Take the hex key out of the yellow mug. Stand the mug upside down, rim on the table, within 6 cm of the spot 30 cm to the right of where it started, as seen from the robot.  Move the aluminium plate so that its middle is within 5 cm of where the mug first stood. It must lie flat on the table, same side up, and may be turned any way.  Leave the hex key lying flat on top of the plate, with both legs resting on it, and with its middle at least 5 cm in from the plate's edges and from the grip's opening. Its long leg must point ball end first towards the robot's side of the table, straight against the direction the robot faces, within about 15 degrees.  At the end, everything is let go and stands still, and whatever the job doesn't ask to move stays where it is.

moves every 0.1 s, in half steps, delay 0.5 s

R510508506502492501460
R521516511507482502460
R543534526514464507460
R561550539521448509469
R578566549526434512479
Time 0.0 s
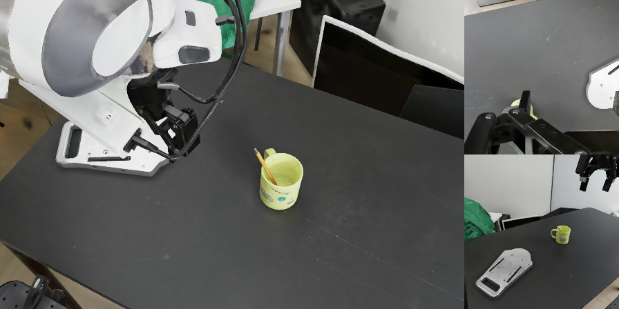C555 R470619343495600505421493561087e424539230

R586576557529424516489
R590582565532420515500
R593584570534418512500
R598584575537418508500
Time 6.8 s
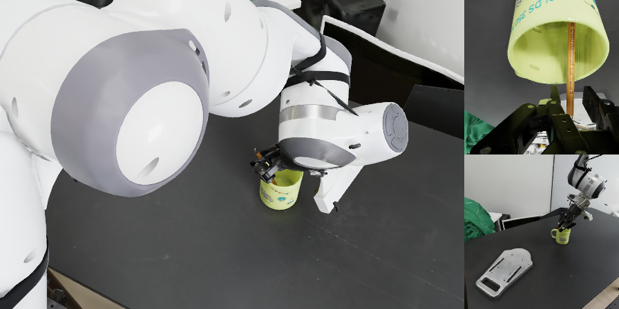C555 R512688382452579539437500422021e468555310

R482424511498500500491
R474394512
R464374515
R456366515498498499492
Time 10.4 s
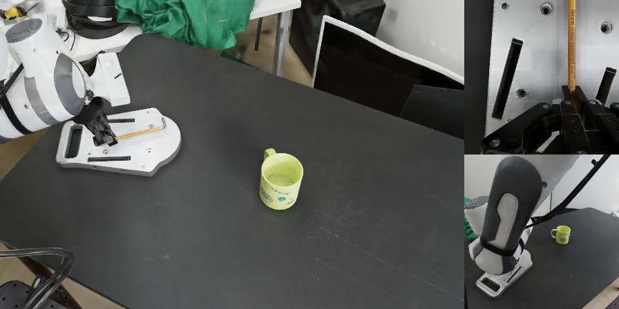C555 R430707410521598507531500405008e418563320

R501496494
R501496494
R501496496
R501494496
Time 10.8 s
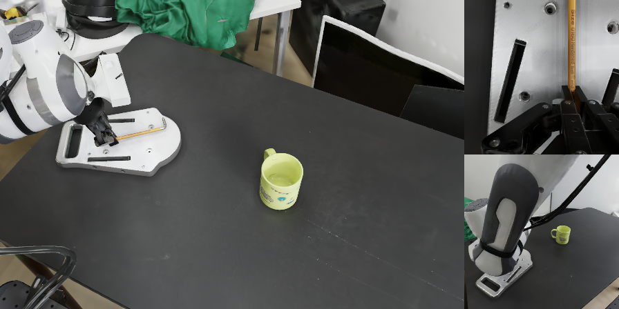C555 R430708411521598507531500405007e418564321

R499494496
R499494496
R499494496
R499496496
R499498496
R499500496
R501500496
R501500496
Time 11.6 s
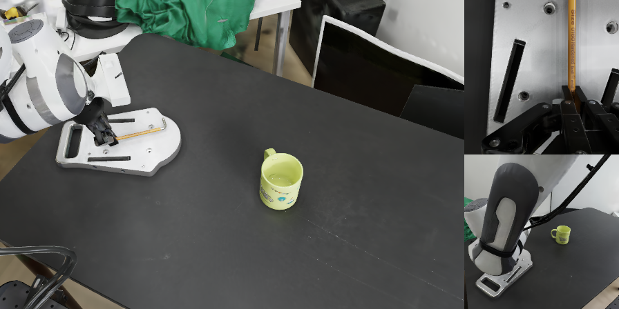C555 R430708410521598507531500405007e419564321

R501498496500500500536
R501496496500500500536
R501480498500500500535
R500466498500500500525
R512434497500506500516
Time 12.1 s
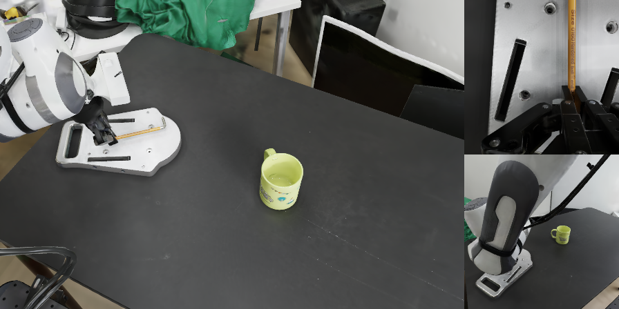C555 R430708410521598507531500405007e419564321

R521406495498512500507
R566394490496534499500
R606392487491554498500
R641406486487572497500
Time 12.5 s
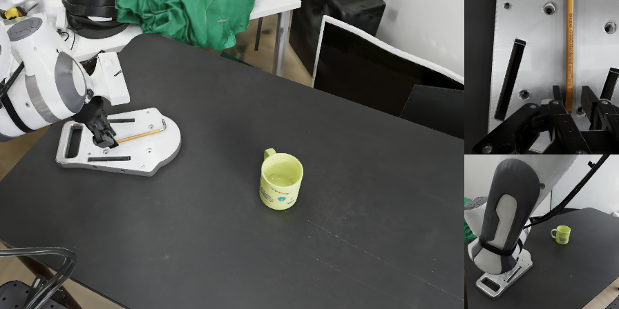C555 R430706410521598507531500405036e419562320

R658420490487584497500
R660438498486590493500
R657452503485592489500
R653470510486592485500
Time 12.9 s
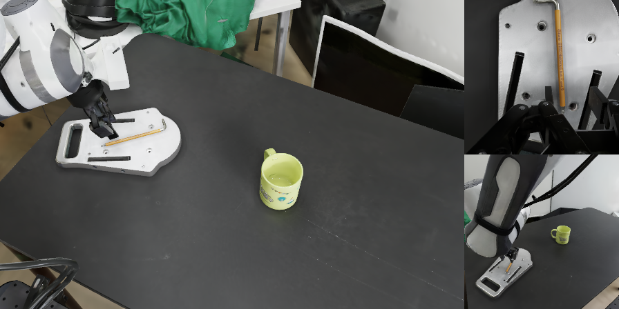C555 R437692409522598501518497402043e423557316

R650486517485590481500
R652506523484588475500
R655520526483588471500
R656540530481586465500
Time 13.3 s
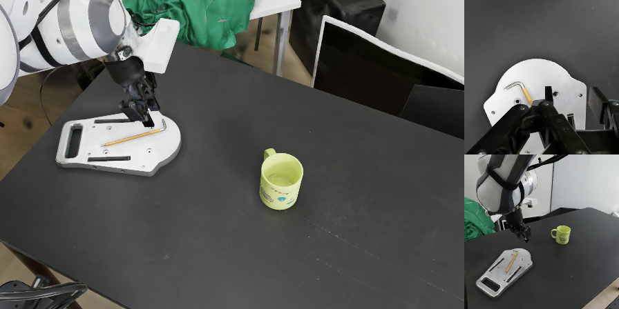C555 R463678404522596483473489404043e431554315

R656554534480584462500
R637572530483570463500
R617586525486556466500
R571586520490534478500
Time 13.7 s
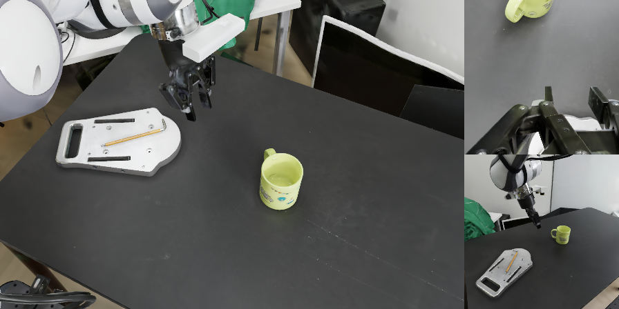C555 R489673400519592464431486429043e439561322

R535578518494516485500
R506554523498506492500
R491530529
R487514532
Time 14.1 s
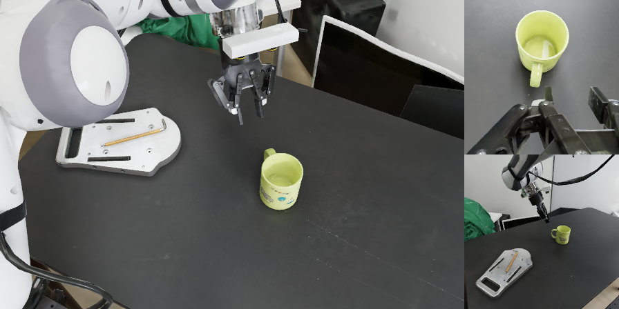C555 R513678397515584448407495464043e448577332

R487510530
R488512528
R490516525
R493514520
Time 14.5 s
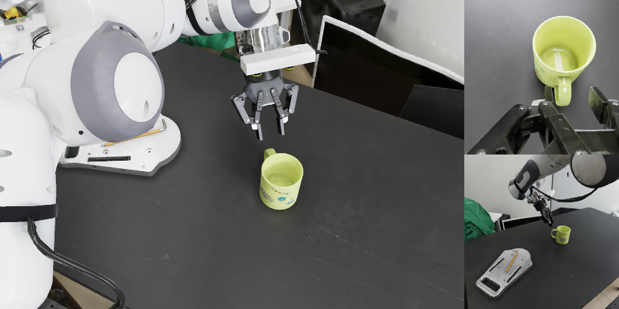C555 R519686395515581444404499472043e453588336

R496512515
R497506511
R499500504
hold
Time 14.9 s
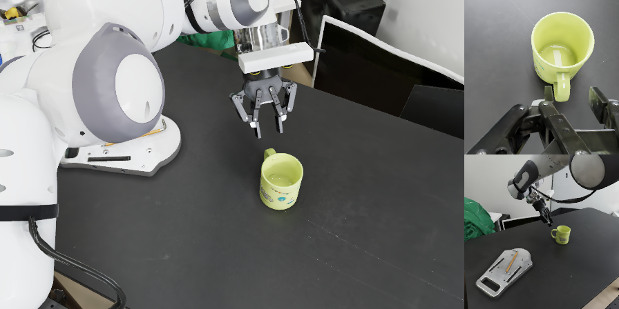C555 R518686397514582445404499473043e453589337

R501496498
R501496498
hold
hold
